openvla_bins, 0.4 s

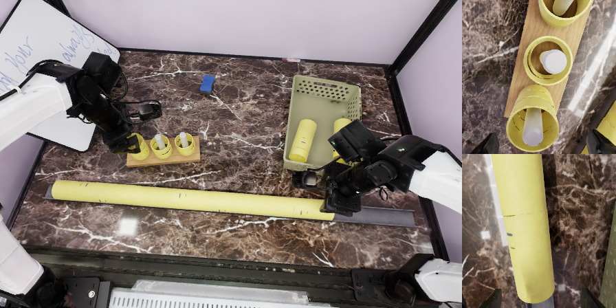R 228 105 654, -24 41 88, 18 -87 46, 64. L -263 -42 709, 20 39 90, 40 80 -44, 72. Camera 724, 2 -46 -89

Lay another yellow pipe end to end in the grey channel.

131 102 135 115 151 179 179 165 129 100 148 176 109 201
